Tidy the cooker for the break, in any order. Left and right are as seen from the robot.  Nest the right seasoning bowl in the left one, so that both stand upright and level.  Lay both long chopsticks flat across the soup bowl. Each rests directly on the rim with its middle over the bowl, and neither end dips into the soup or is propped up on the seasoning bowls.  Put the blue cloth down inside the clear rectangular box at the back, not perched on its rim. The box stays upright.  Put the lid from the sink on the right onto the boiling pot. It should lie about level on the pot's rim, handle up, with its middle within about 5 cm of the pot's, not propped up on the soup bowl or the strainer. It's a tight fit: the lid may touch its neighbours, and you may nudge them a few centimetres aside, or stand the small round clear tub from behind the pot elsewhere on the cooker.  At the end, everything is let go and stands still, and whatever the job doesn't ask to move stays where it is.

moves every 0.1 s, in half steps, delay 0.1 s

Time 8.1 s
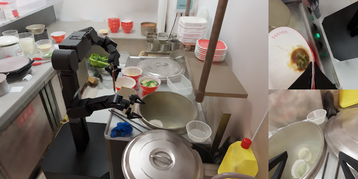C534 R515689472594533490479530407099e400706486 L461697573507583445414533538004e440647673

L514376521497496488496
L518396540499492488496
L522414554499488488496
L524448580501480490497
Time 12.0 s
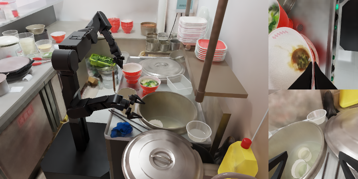C534 R515689472594533490479530407099e400706486 L474695614536580452409542501004e427599681

L492522501
L490516501500500504527
L492514501500500502527
L490514499498500504520
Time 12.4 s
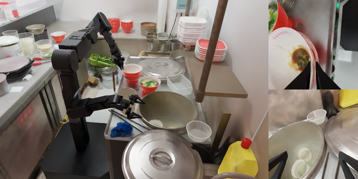C534 R515689472594533490479530407099e400706486 L475696615537580452410543501018e428601681

L488516499
L492512499
L496508502
L496506504
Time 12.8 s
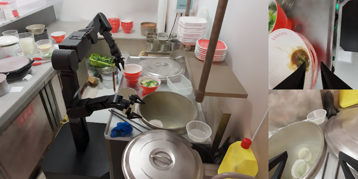C534 R515689472594533490479530407099e400706486 L474697614536579451409542501028e428602681

L498504502
hold
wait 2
R508504475501500510500 L494478501
R517506452500502518500 L490456501
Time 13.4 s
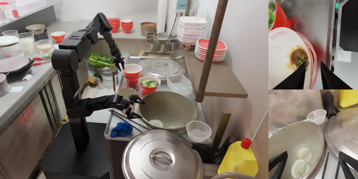C534 R515690472593535491479530407099e401706484 L474698614536580451409541501028e428601681

R537500406497506526486 L498432502502500498507
R544504377498506536486 L506418501504502498507
R548506360498508542483 L530410495501502494514
R548510356496508545491 L540412496501502492511
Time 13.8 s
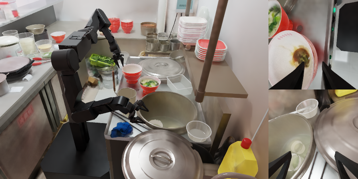C534 R520693457582556490472525407082e413703472 L472688615533581451407538500036e425593680

R550512358498508544485 L536432498501502492511
R546518359501508546490 L528448501503502494506
R544520363501508546485e582414393 L514470503
R543522369501508546491e578402400 L512480503501500494500
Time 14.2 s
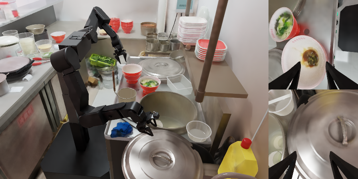C534 R530694431560579487462513408061e431691452 L477678614533580451408539501048e421588679

R533522388498504542489 L504488504
R527522411502504536494 L505488506
R516522440503504528494 L505488506
R509518453502504522500 L503488506
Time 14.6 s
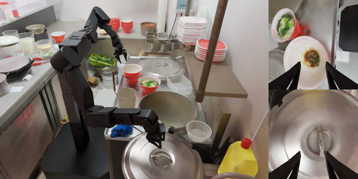C534 R537696411539591486458504409047e444675439 L478677614534580451408539501048e421588679

R501512472499502512500 L502492504
R496506484499502506500 L502496502
R495502492
R495502492
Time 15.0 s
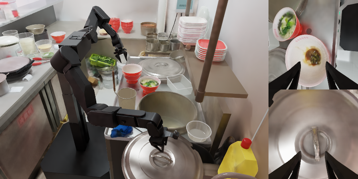C534 R538698407532594486457502410045e448670437 L478677614535580452408540501048e420587679

R495502492
R495502492
R495502492
R497500494
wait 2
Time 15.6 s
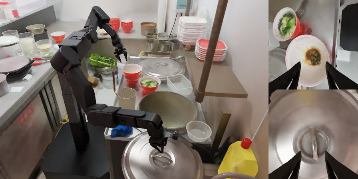C534 R537698406532594485456501410045e448670436 L478676614535580452408540501048e420587679

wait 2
R500520498500494500500
R498540496500488500500
R491564495502488502500
R485580495502486504500
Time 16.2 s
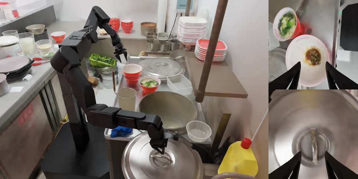C534 R539701406534593486462500407045e448670436 L478676614535580452409540501048e420587679

R484578500505492506500
R486564499505500506500
R494542503
R497534506
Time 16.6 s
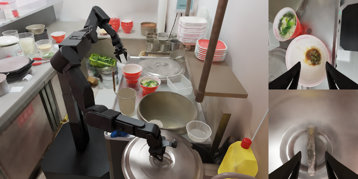C534 R537713404533594488466500406045e446671435 L478676614535580452409540501048e420587679

R499524508
R499516510
R501510512
R501508512
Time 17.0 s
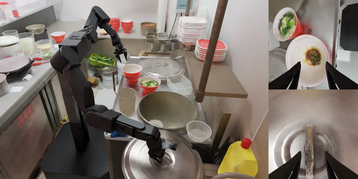C534 R537716404533594488466500406045e446671435 L478676614535580452409540501048e420587679

R501508512500498500460
R501506508500498500460
R501506508500498500470
R500504504502500500487
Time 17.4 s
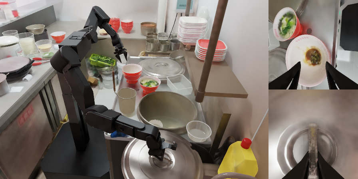C534 R537716404533594488467500406015e446671435 L478676614535580452409540501048e420587679

R498504504502500500487
R498504504500500500487
R498504504
R498504504
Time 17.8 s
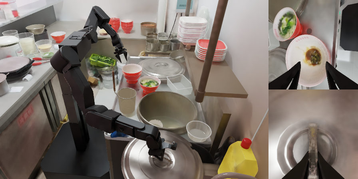C534 R537716404533594488467500406015e446671435 L478676614535580452409540501048e420587679

R500504502
R500504504
R498504502
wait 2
R500504504
R500504504
R500502504
R500502502
R500502502
R500502502
R500478500
R500454498
R506426499
R516398496497498492490
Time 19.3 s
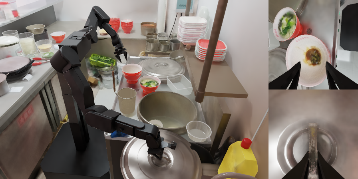C534 R534716406528595490467500406015e445671435 L478676614535580452409540501048e420587679

R531372509497492486490
R548346521494488481490
R568346551493480475490
R582358578495474474490e538468500
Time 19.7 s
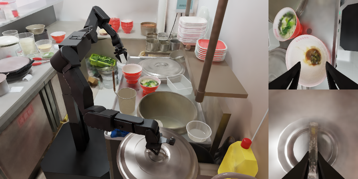C534 R532708411522597493471500404015e445672436 L478676614535580452409540501048e420587679

R580386592494472479490e543470504
R569412589490472483490
R566428598494472482490
R571428605496470482490
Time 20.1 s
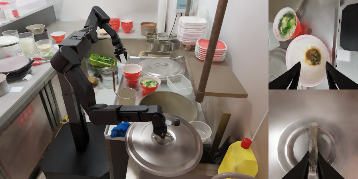C534 R541702432527596499489502401015e451671440 L478676614535580452409540501048e420587679

R575420607496470482490e554464519
R575418605496470482490e558456516
R570422597492470483490
R566430600496472484490
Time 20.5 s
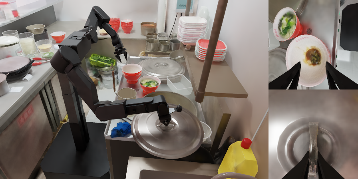C534 R550701456527596505511502401015e459670447 L478676614535580452409540501048e420587679

R559432603499474486490
R556430597498476484490
R550430593498476484490e548456521
R544432594497476486490e548452519
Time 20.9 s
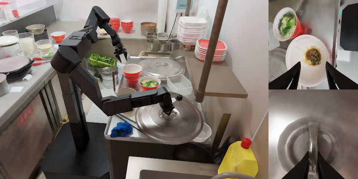C534 R556701479527596512529504404015e466669456 L478676614535580452409540501048e420587679

R538434581495476486490
R538436579499480486490
R536432555501486486490
R535432533501490486490
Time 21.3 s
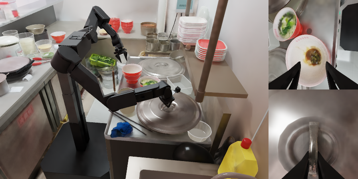C534 R557701497524596515543503410015e472666462 L478676614535580452409540501048e420587679

R533434507498496484490e521460488
R533434491499500486490e518460480
R530434483497498486490
R529434473499502486490
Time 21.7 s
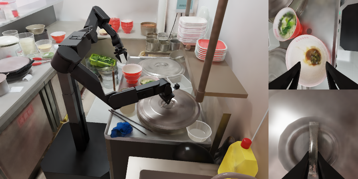C534 R558701504524596517547504412015e474664464 L478676614535580452409540501048e420587679

R532432475498502484490
R532432475498502484490
R528438481499502486490
R518456494501500490490
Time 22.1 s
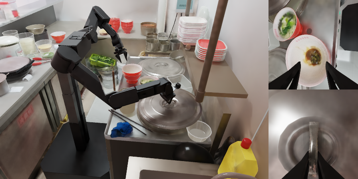C534 R560697501527595515546501411015e474663463 L478676614535580452409540501048e420587679

R506484501
hold
R498506498
R498506498
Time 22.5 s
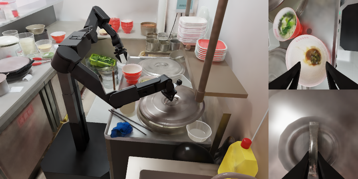C534 R562692501531594516546500411015e475661462 L478676614535580452409540501048e420587679

R498506498
R498506498
R498506498
R500504498
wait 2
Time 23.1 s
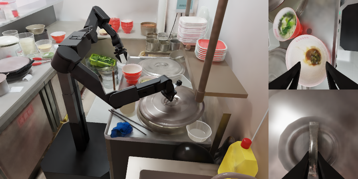C534 R561693501530594516546500411015e475661462 L478676614535580452409540501048e420587679

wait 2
R498520498493500507490
R494540499487502513490
R492548505485500514490
R494538523487498511490
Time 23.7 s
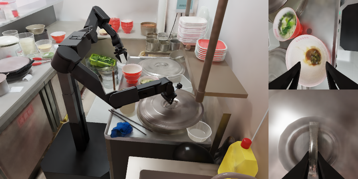C534 R560698497525596511544499410015e475661462 L478676614535580452409540501048e420587679

R494516545492496505490e518486522
R495502555496496502490e516486518
R497492549494494499490
R497490547496496498490
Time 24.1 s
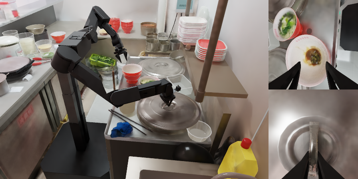C534 R559704502520598508544498410015e477660465 L478676614535580452409540501048e420587679

R493490553498494496490
R492490561498492496490
R488496562498492498490e510492519
R488502560e512490517
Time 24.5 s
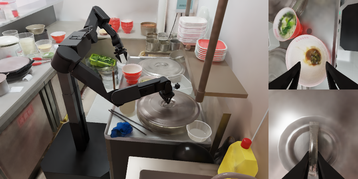C534 R558702507521598507543498410015e477660467 L478676614535580452409540501048e420587679

R492508541500492500490
R501508526506494501490
R500518522508496503490
R502520516509498505490
